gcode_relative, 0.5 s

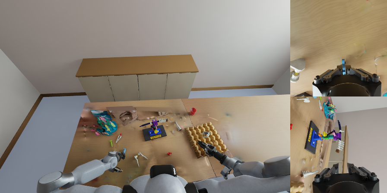R 344 -337 293, 75 63 -20, 16 11 98, 23. L 382 256 27, 47 -16 -87, 32 95 0, 7. Camera -54 53 1290, 66 -1 -75, -4 -100 -2

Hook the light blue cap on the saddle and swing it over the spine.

T1 G91 G1 X0.0 Y0.0 Z0.0 A0.0 B0.0 C0.0 S23.9
T2 G91 G1 X2.7 Y-6.0 Z50.2 A-1.5 B0.7 C1.1 S0.0
